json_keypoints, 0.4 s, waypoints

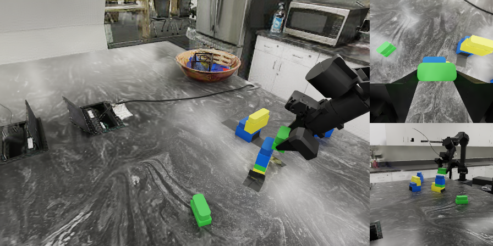R 401 66 142, 56 0 -83, 2 -100 1, 58. Camera 386 575 494, 43 -69 -58, -84 -55 4
{"arm": {"points": [334.2, 65.5, 241.7, 400.0, 105.0, 141.5, 401.9, 26.9, 142.4]}}

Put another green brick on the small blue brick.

{"arm": {"points": [356.3, 65.3, 239.5, 423.0, 85.4, 140.0, 424.0, 48.7, 140.1]}}
